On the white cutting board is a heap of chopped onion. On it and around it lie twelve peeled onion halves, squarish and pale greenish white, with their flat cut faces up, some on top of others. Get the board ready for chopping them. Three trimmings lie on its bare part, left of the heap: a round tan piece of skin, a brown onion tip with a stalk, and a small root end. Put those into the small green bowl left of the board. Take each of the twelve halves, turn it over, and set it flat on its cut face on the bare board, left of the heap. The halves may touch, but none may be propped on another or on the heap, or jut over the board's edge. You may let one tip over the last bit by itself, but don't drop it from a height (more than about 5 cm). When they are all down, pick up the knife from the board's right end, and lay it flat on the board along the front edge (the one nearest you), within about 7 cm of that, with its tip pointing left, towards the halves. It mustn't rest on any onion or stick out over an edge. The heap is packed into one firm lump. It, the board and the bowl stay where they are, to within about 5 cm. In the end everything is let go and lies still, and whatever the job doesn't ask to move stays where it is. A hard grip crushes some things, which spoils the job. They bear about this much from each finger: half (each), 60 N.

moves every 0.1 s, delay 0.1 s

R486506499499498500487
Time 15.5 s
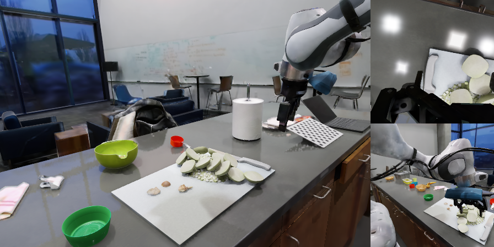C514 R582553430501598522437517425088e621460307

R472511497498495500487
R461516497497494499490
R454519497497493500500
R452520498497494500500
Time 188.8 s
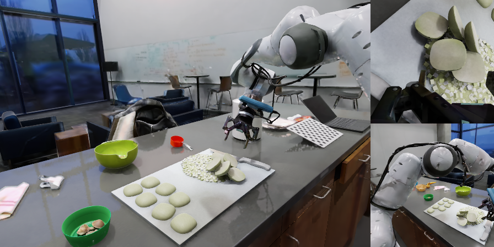C514 R546580463458574448409461518081e582487388

R502503501
R502502501
hold
hold
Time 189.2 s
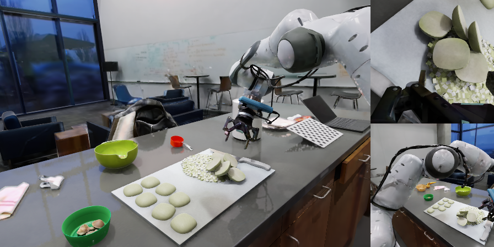C514 R547581463460574447409462516081e582488389

R499499499
R499499499
R499499498
hold
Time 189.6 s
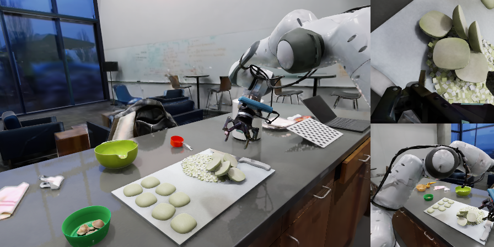C514 R547581463460575447409462515081e582488389

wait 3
R499498485496501504500
R498498471492502509500
R495500462489502512500
R491502459488504515500
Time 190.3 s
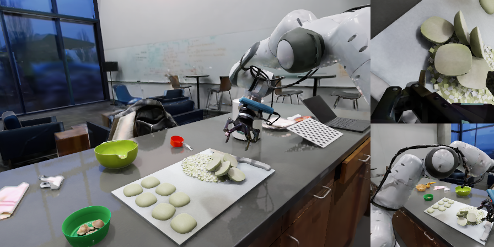C514 R547582458459570442410461517081e582488388

R485508468491504514500
R480513477494504512500
R477516485496503508500
R476519493499503506500
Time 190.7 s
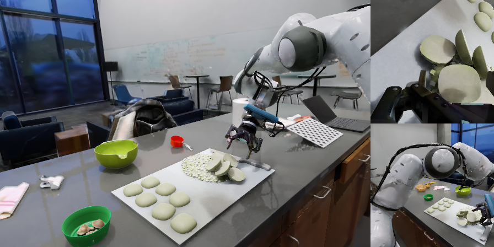C514 R545586449452561436414454521081e583488389

R479519499500503504500
R482519502501504503500
R486515504501504503500
R488512504501504503500
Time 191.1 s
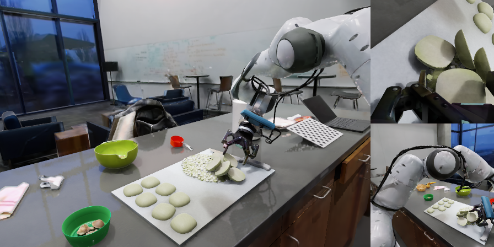C514 R541590447451559436414453522081e582489389

R490508505501503503500
R491506505501503502500
R491505505501503502500
R491504505501503502500
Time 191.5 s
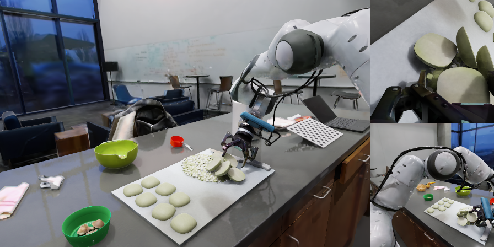C514 R540591447451559436414453522081e581490389

R491504505501503502500
R492505506501503502500
R493504504501503502467
R496503503500502501467
R499501501500501501470
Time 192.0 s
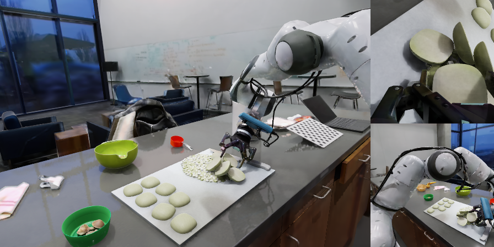C514 R538593448449559438416452523068e581490390

R500500501500501501479
R501500500500501500484
R501500500500501500484
R501500500500500500484
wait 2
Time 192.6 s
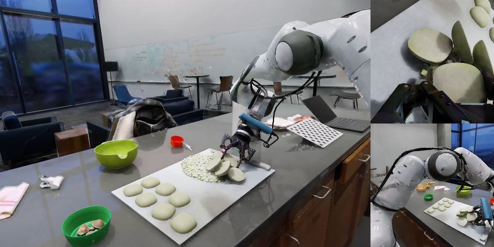C514 R538593448448559438416451524064e581490390

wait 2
R507487501501501499490
R514475501503502497490
R514461499507504493490
R513449494511506489490
R506441487514508485490
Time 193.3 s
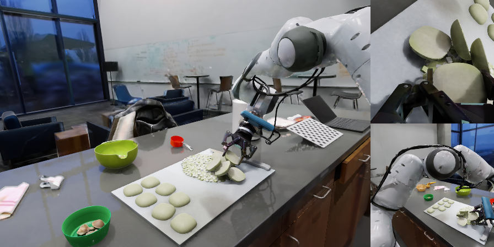C514 R541588451448564443416452524064e583484385

R498438480516510482490
R496453477511507486490
R497470476506504491490
R503487481501502495490
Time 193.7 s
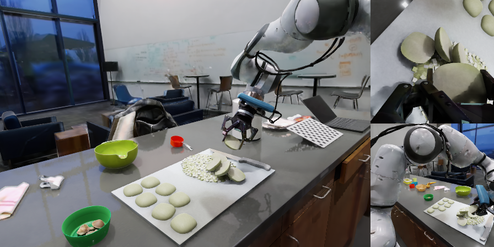C514 R539572449453577457412459523064e584472372

R508499488499502497490
R509503493499501497490
R506500495499501497490
R503497496
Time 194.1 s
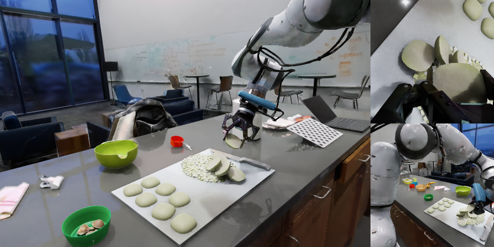C514 R541574447453578458412461525064e585469368

R500494497
R499494498
R499496498
R500498499
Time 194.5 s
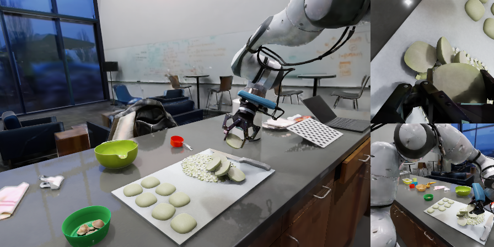C514 R540572446455579458411462525064e585468367

hold
hold
hold
hold
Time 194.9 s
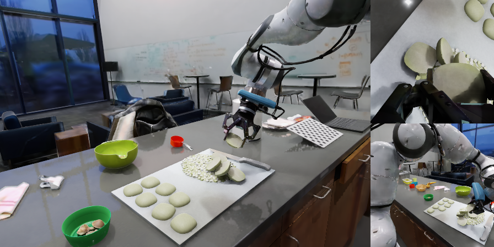C514 R541572446455579458411462525064e586468366

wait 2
R494503493506503495490
R489506485511506490490
R484506476516509486490
R480503467518510485490
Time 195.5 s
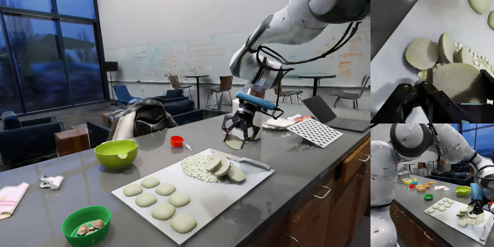C514 R539575446460585467409468526064e587465361

R480500462519511485490
R483499461519511485490
R485499462519511485490
R487500464519511485490
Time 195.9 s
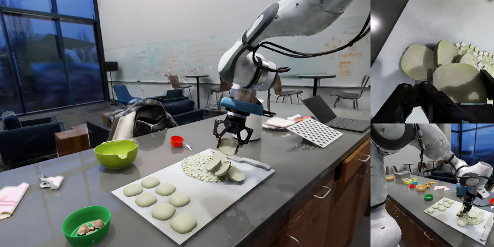C514 R532577437474596489407479531064e591459348

R487501466519511485490
R487502467519512485490
R486503468519512485490
R486503470519512486490
